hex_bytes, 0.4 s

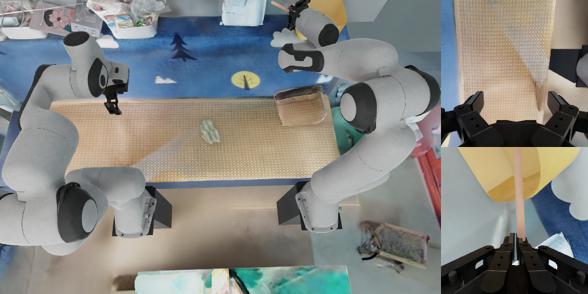R 286 833 921, -16 47 87, -47 74 -49, 4. L -387 912 538, 2 100 -2, 6 -3 -100, 85. Camera 1360, 0 93 36, 100 0 0

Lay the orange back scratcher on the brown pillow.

760717704803800584FED800800800800800800004
